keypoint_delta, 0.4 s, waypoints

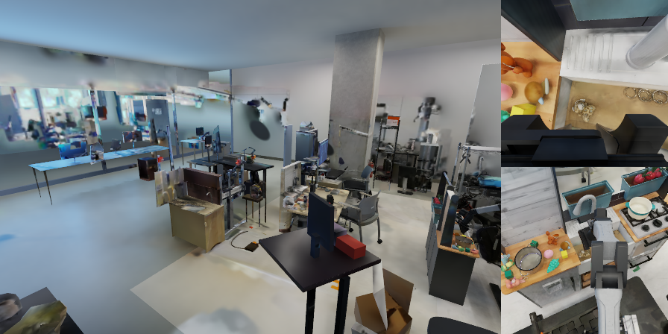R 2251 1307 2287, -46 89 5, 44 18 88, 50. Camera 1475, 0 25 97, 100 0 0

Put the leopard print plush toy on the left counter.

R501515504496498498494498500
